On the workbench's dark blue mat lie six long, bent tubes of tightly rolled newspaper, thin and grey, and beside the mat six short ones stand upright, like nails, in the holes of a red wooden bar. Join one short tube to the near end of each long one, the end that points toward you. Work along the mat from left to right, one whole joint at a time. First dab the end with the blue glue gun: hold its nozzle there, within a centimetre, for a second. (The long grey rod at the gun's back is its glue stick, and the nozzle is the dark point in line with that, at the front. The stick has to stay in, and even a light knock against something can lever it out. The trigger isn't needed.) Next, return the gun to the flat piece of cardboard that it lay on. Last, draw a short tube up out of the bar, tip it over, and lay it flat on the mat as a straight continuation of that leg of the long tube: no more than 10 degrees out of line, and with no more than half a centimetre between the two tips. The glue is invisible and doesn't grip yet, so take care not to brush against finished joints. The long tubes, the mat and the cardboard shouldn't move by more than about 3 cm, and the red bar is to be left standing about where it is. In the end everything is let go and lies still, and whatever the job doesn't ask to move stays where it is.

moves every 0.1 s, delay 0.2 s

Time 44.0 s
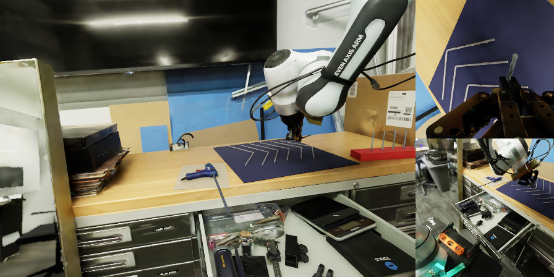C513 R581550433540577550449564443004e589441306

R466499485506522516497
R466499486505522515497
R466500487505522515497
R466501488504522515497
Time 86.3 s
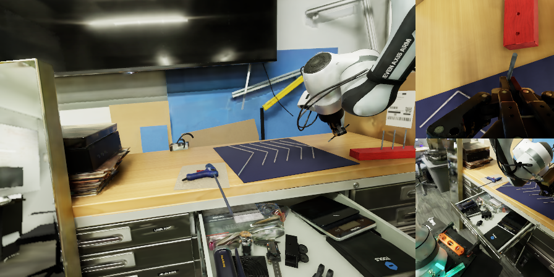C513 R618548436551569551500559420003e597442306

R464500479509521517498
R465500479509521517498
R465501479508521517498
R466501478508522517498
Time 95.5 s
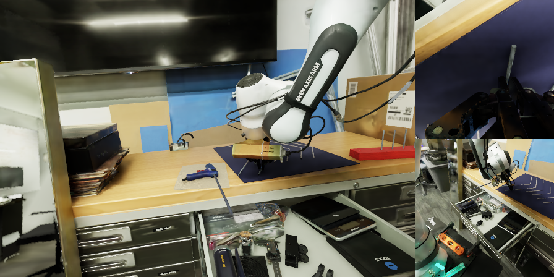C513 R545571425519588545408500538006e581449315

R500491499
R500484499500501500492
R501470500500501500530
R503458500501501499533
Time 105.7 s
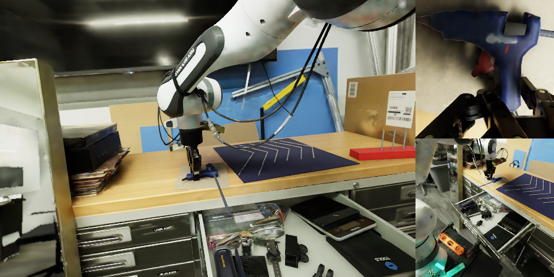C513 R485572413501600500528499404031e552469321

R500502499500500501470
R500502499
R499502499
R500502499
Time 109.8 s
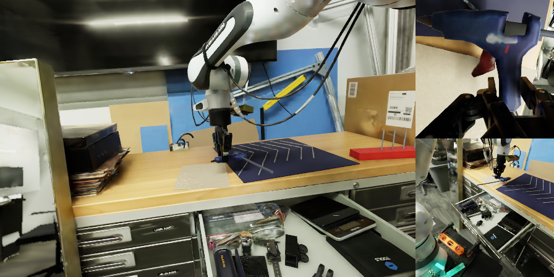C513 R512559415502599484528484405031e564463323

R552490490492500498490
R551490490492500498490
R550490491492501498490
R550490492492501498490
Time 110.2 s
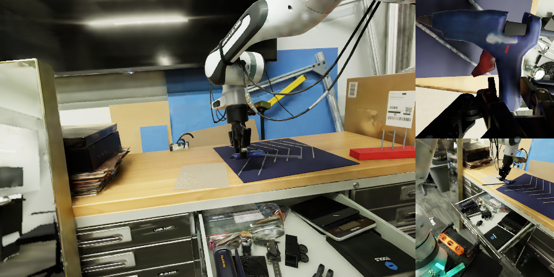C513 R528558415503597475528475407031e569462324

R546489493492501499490
R532490495494500499490
R524498496496500499490
R518506497497500499490
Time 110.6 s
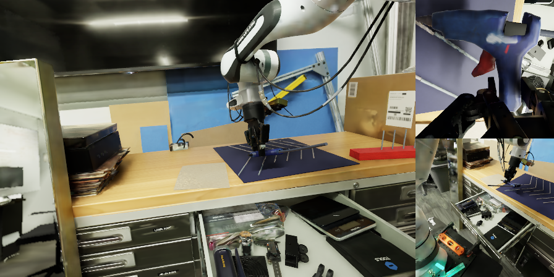C513 R543556413504594467528467410031e573461325

R516511497497500498490
R513511497497501498490
R510512497
R506511498
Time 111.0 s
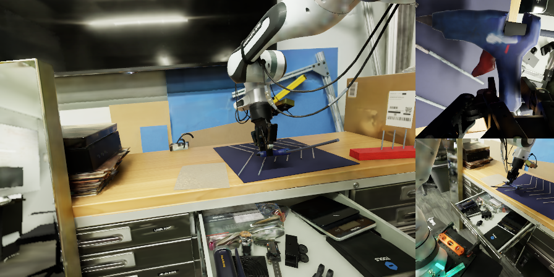C513 R548557413504593464528464411031e575462326

R504510499
R503509499
R503507500
R503508501
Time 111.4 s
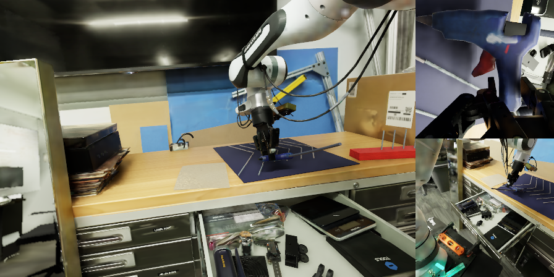C513 R549561412505592462528462412031e575464328

R503509502
R503509502
R503507502
R503504502
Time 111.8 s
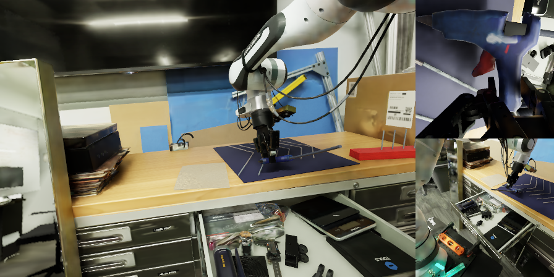C513 R549563412505592461527461412031e575464328

R503502502
R503502502
R502502501
R501501499
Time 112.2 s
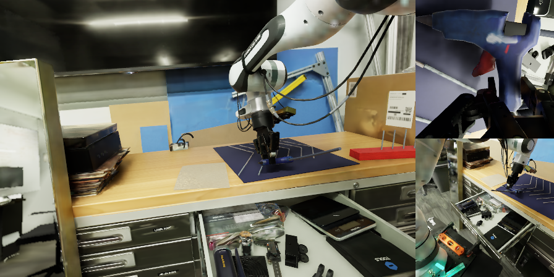C513 R549564412505592461527461412031e575465328

R500501498
R500500498
R500499498
R500499498
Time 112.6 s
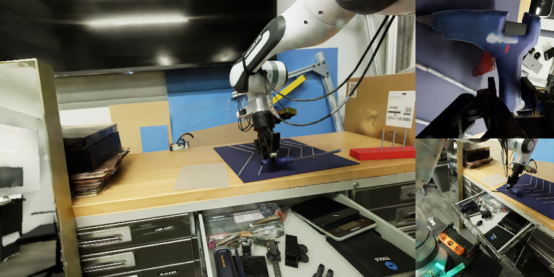C513 R550564413505592462527462411031e575465328

R500499498
R500499498
R500498498
R500498499
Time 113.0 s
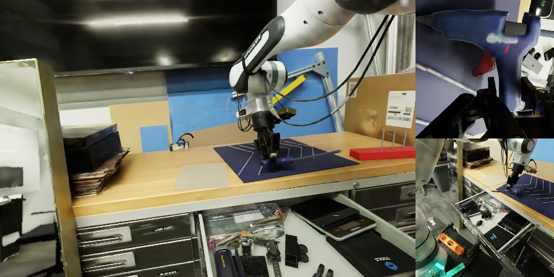C513 R550565413505592462527462411031e575465328

R500498500
R500498500
hold
hold
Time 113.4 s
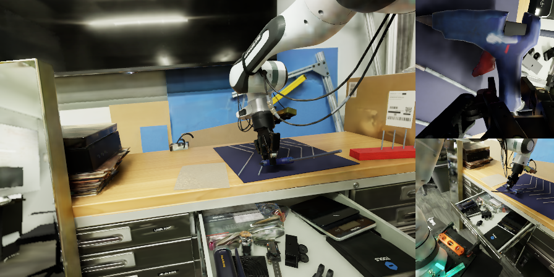C513 R550564412505592462527462411031e575464328

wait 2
R500491500
R500482500
R489471500502500500490
R479463500503500501490
R466471498504500501490
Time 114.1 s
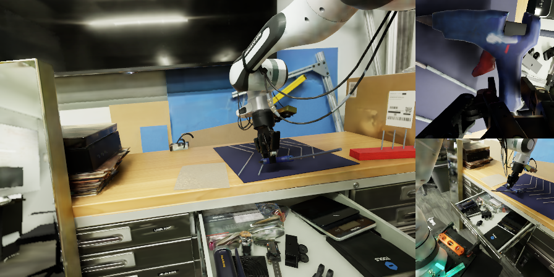C513 R550562413505593463527463411031e575463327

R457484497505500501490
R457496497505500500490
R455505499506500500490
R455509500507500501490
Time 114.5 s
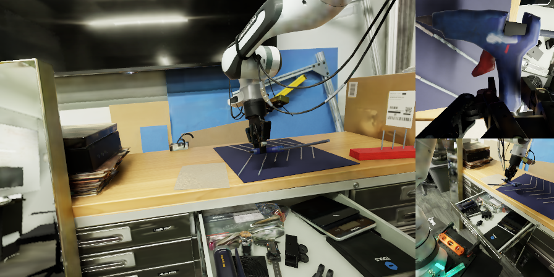C513 R540554413504595469528469409031e573460324

R459508502507500501490
R458507502507500501490
R458507502507500501490
R460506503507500500490
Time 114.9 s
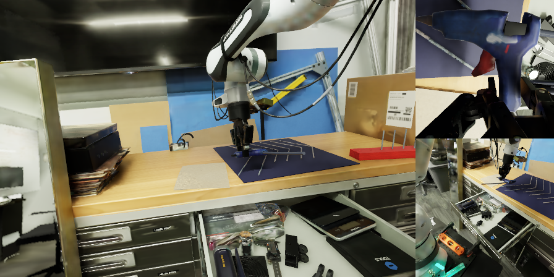C513 R526556413503597476528476407031e568459322

R458507503508500500490
R457509504508500500490
R459510505508499499490
R459511506508499499490
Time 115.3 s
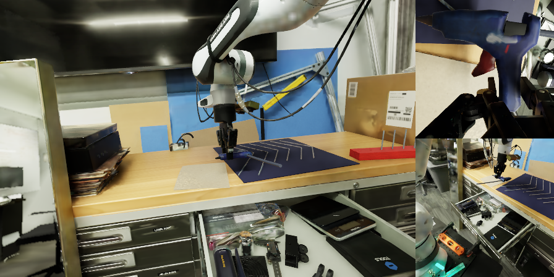C513 R513556412501599483528483406031e564460320

R458512508509499499490
R460511509508499498490
R459514510508499498490
R456517512509499498490
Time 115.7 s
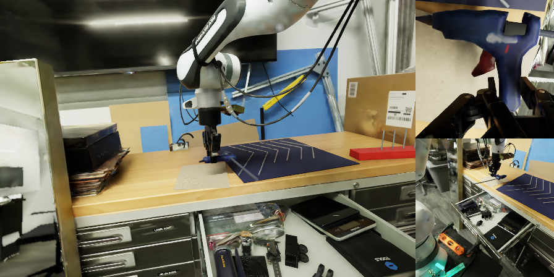C513 R499558412499600490529491405031e560460319

R463517514508499499490
R474524514506499498490
R485531514504500498490
R493531514503500498490
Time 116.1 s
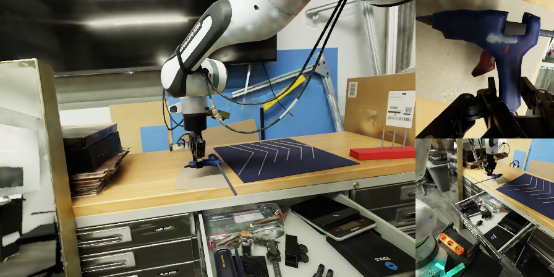C513 R488561411498600497529497404031e555463318

R496528514502500498490
R498522513502499498490
R498518512502499498490
R498512512502499498490
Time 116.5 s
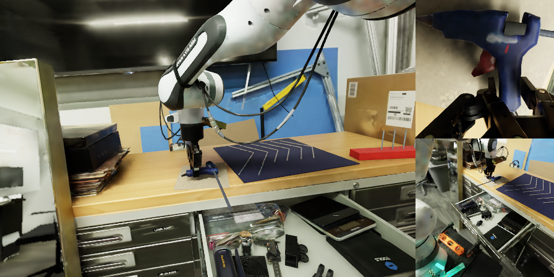C513 R485569411498600498529498404031e553466320

R498508512502499498490
R498506512502499498490
R498505512502499498490
R498506512502499498520
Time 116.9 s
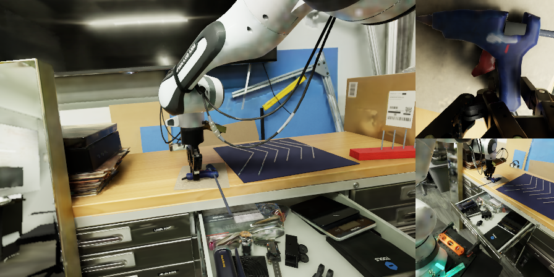C513 R485571412498600498529498404031e553468320

R499506512502499498520
R498505510502499498520
R497503507501500499513
R497502503
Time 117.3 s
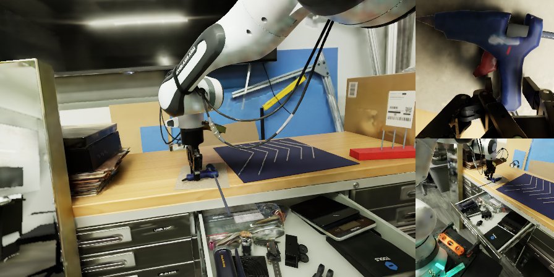C513 R486572413500600499529500404042e552469321

R499500500
hold
R502499498
R502499498
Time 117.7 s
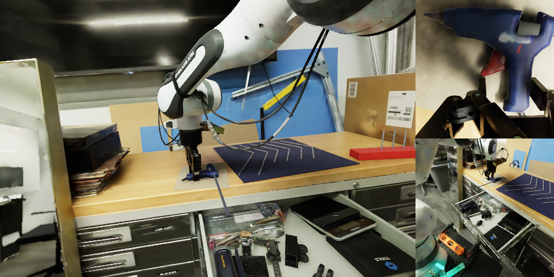C513 R484573415500600501529501404051e552471322

R501499498
R501499498
R500500498
R501492498
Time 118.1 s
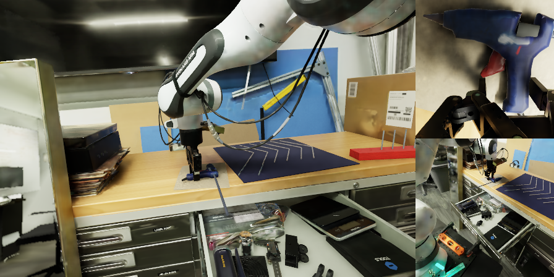C513 R485573415500600500529500404051e552471322

R501485499
R501472499
R501462498
R502458498
R502458497
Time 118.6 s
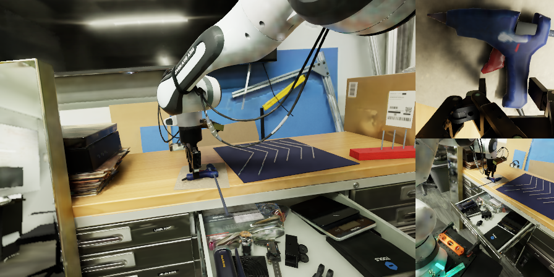C513 R484568415500600500529500404051e552470321

R502471496
R502484496
R502494496
R502499496
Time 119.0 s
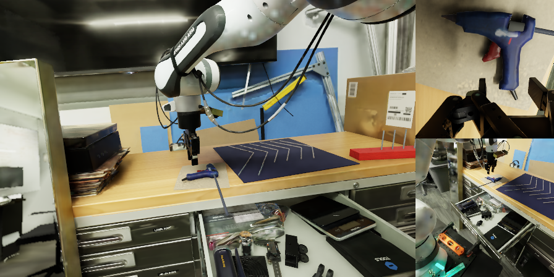C513 R484558415500600500529500404051e553467320

R502499496
R502499497
R502499497
R502499497
R502499497
R501499497
R501499498
hold
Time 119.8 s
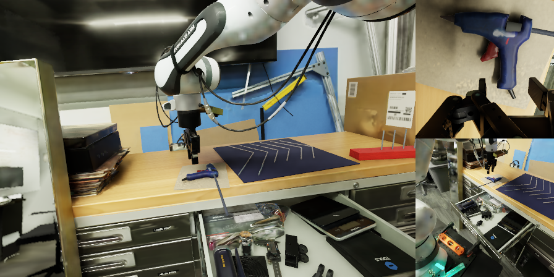C513 R485558415501600500529500404051e554466320

hold
hold
R499500501
R498500502
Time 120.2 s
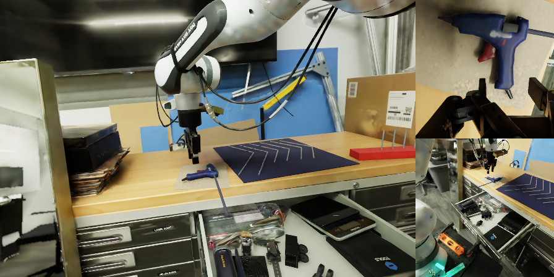C513 R485557414501600499529499404051e554466319

R498500502
R498500502
R498500502
R498500502
hold
R503501503e501500501
R515502510502501498500e504499502
R533502521505502495500e509497503
R556503533507503491500e515494505
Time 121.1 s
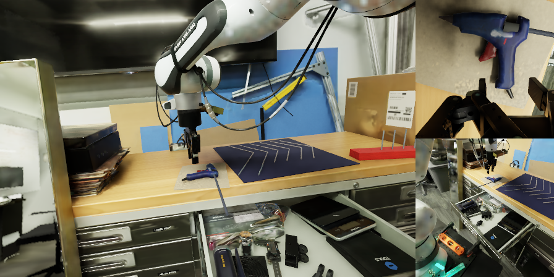C513 R485557415501600500529500404051e554465319

R579503542509504488500e522491506
R598501547511504486500e527487506
R613498548513504484500e532484504
R625495545513504482500e536481502
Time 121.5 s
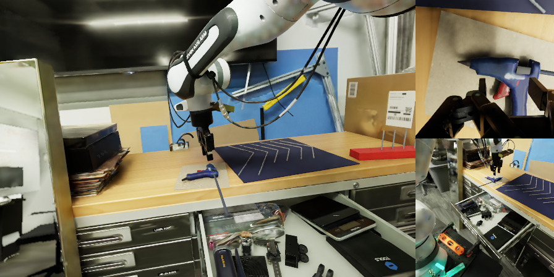C513 R501558425510599508527505404051e558465321

R633493540513503480500e538480500
R639490534513502479500e540479498
R641489527512500478500e542478495
R641487517511498478500e543477492
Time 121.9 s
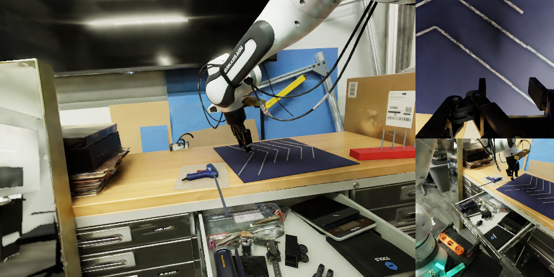C513 R540557442530593522526514404051e568461323

R638487508509496478500e542477489
R632488498507495479500e542477486
R624489489506494481500e540477483
R615491480504493482500e538478481
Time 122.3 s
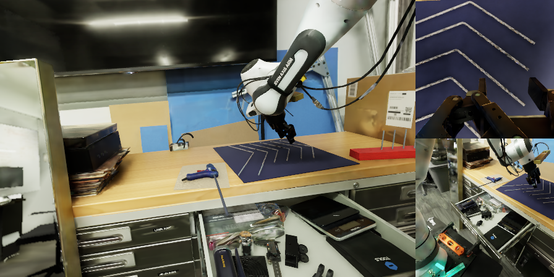C513 R584554451552579533533518407051e581456323

R604494473502492484500e535479479
R594496467500491485500e532480478
R582498464498491487500e528481477
R571500462497491489500e524483478
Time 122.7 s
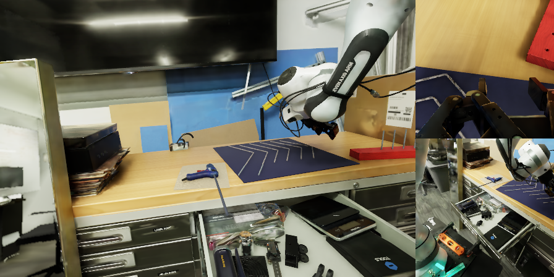C513 R621552447563566541543514411051e592452319

R560500463497492491500e521485479
R550500465497493493500e517487480
R541500469497495495500e514489483
R531499475498496496500e510491486
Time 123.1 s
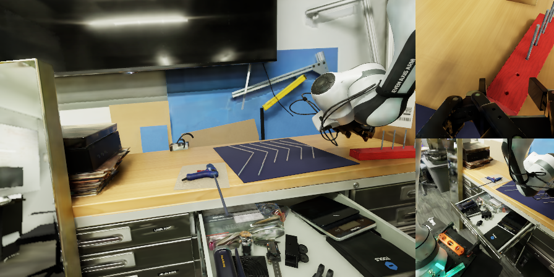C513 R643554437567559545553505416051e600448314

R521497483499498497500e506493490
R512495491e503496493
R507494497
R506493500
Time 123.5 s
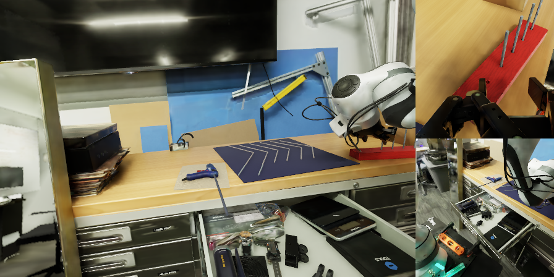C513 R651555430567559546557499418051e603445311

R506493501
R506493502
R506493502
R506494501
R505496501
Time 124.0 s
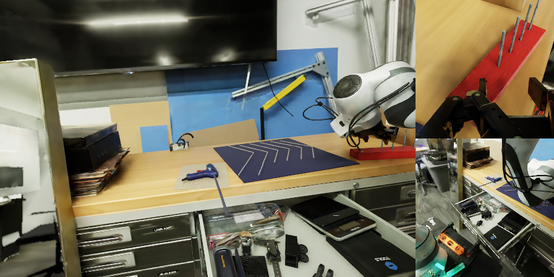C513 R652555429567558546558499418051e603445310

R504498501
hold
hold
hold
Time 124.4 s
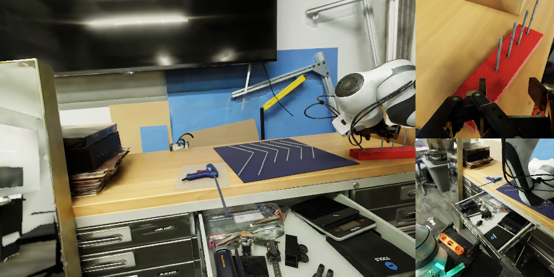C513 R653554429567558547557500418051e603445310

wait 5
R509507508500500500477
R515512514500500500477
R515514515500500500480
R516518517500499500490
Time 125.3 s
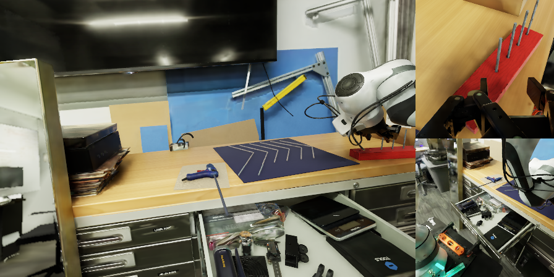C513 R654554429567557547557500418043e604445310

R514518518
R513517517
R512515516
R510513514
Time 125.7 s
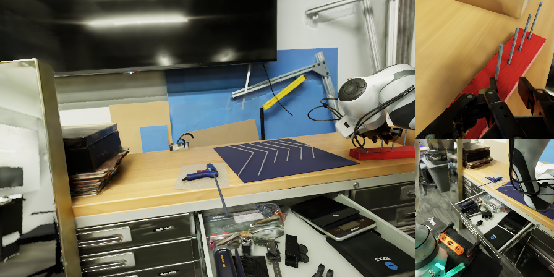C513 R658556432568557547557499418028e606448313

R507511512
R506510511
R506509510
R507509510
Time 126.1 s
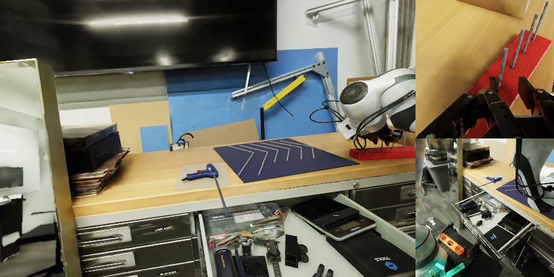C513 R661559435568557547557499418028e608450316

R508509510
R506508509
R504508507
R502507506
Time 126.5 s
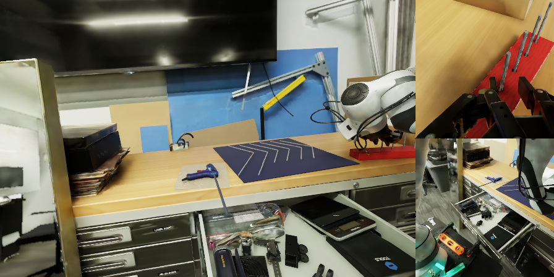C513 R663560436568557547557500418028e608452317

R501506505
R501506505
R501505505
R501505504
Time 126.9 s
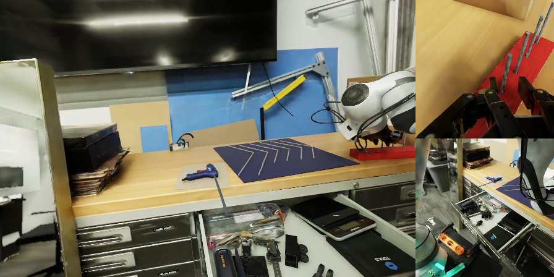C513 R664560437568557547557500418028e609453318

R500503503
R499502502
hold
hold
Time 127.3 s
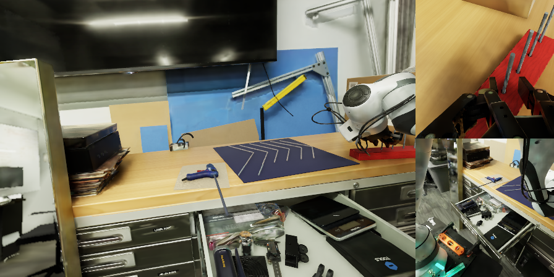C513 R664562437567557547557501418028e609453319

hold
hold
R501499499
R501499498
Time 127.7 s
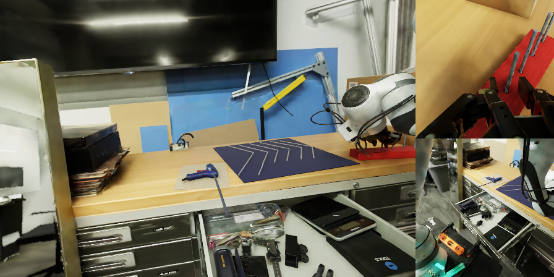C513 R664562438567557547558500418028e609454319

hold
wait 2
R500499499500501500473
R500499499500501500473
R500499499500501500476
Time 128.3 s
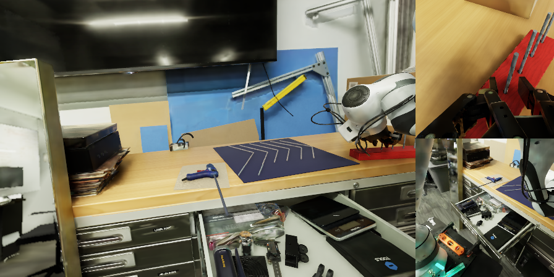C513 R664562438567557547558500418026e609454319

R500499499500501500485
R500499499500501500495
hold
hold
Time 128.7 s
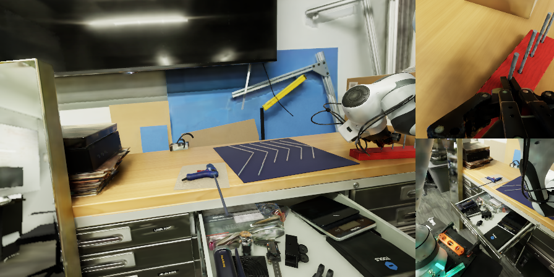C513 R664562438567557547558500418002e609454319

hold
hold
hold
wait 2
R499494497
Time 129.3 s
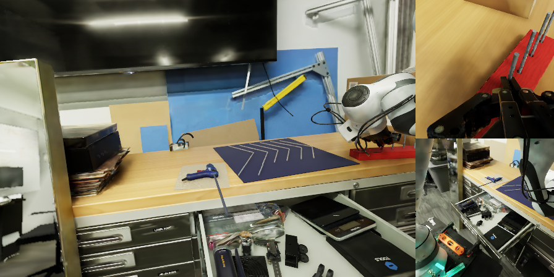C513 R664562438567557547557500418002e609454319

R498490495
R498486494
R498484493
R498483493
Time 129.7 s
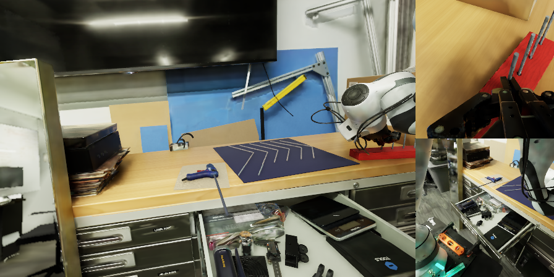C513 R664560438567557547557500418002e609453319

R498483493
R498481493
R498480493
R493474492501501503499
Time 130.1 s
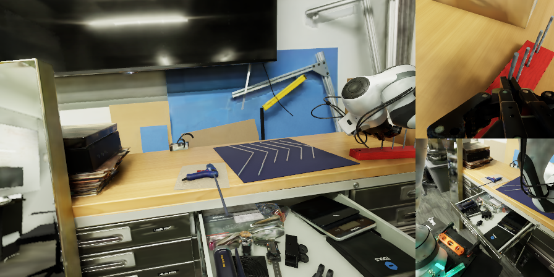C513 R664555438568556547557500418002e608451316

R488468492503503506499
R478477491507507511499
R470487490511510514499
R465499488513512517499
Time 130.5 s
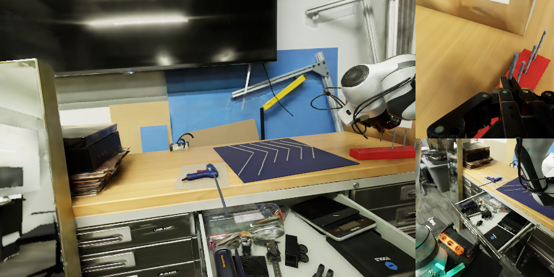C513 R662546438567557547555504416002e607448313

R463505488515514518499
R463507488516516519499
R463506489516516519499
R463504490516517520499
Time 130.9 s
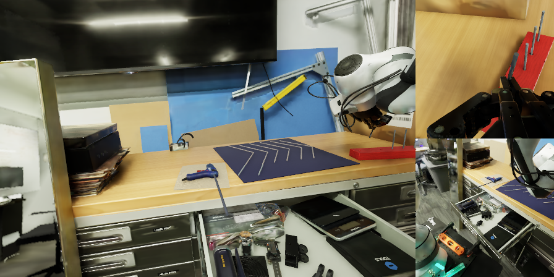C513 R652544437563562547543522413002e604445309

R464503490516517520499
R464503490515518519499
R464503490515518519499
R464503491515518519499
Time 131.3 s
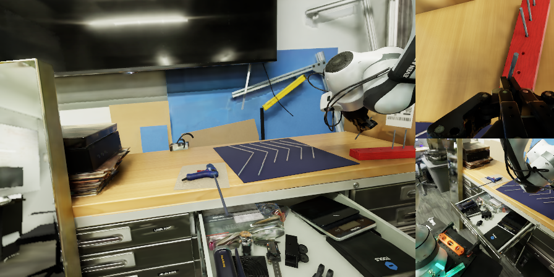C513 R641545436558566547523542412002e602443308

R464503491515519519499
R464502491514519519499
R464502491514519519499
R465502491513520519499
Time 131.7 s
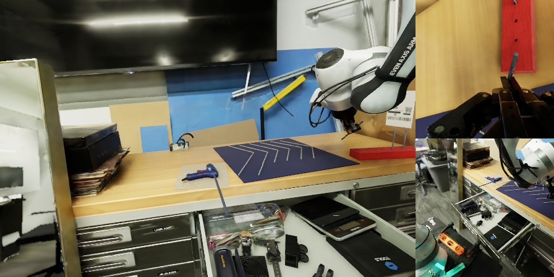C513 R630546435554570547499556417002e600442306

R465502491513520519499
R466502491513520519499
R466502491513520518499
R466502491512521518499
